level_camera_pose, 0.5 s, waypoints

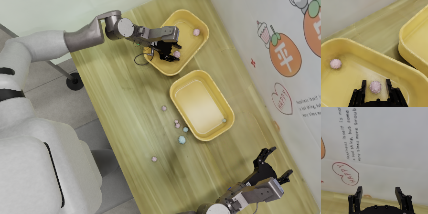R 344 837 -45, 80 27 54, 56 1 -83, 70. L 65 1058 348, 75 65 -13, -18 2 -98, 41. Camera 1097, 0 99 13, 100 0 0
R586709239580527554556501417070 L516764337575565487482502402041

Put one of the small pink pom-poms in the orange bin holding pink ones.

L510745321577562484470512405042
